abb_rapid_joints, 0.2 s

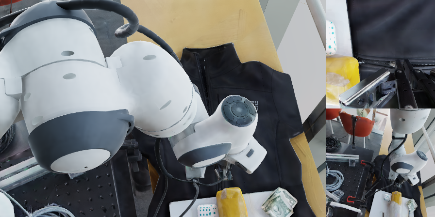R joints 7 46 2 -116 -4 163 14, 560 84 48, 0 0 -100, 5 100 0, 8. Camera 368 -222 1113, 6 42 -91, 99 -15 0
MoveAbsJ [6.6,45.9,1.7,-116.2,-4.3,163.0,14.4], vmax, fine, tool0;
g_MoveTo 7.6;

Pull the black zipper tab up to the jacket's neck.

MoveAbsJ [13.2,47.7,1.5,-112.1,-3.9,160.8,20.5], vmax, fine, tool0;
g_MoveTo 0.0;
